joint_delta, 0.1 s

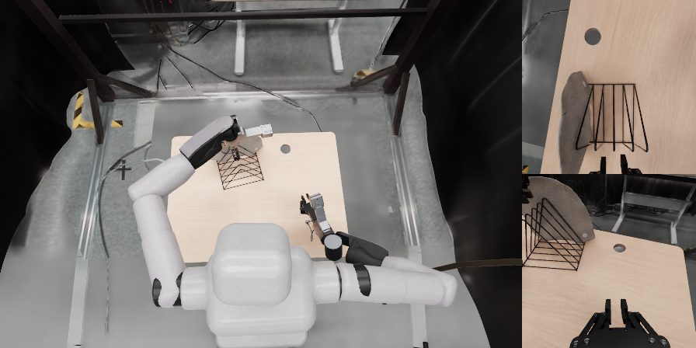R joints -23 72 -40 -129 48 -6 -39, 329 -197 160, 83 23 -50, 28 -96 2, 14. L joints -77 22 85 -73 -2 63 -74, 504 77 210, 6 -3 -100, -97 -24 -5, 20. Camera -8 6 1379, 34 -2 -94, -4 -100 1

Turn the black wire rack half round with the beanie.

R492513503495514490499499 L474483539528450487512501
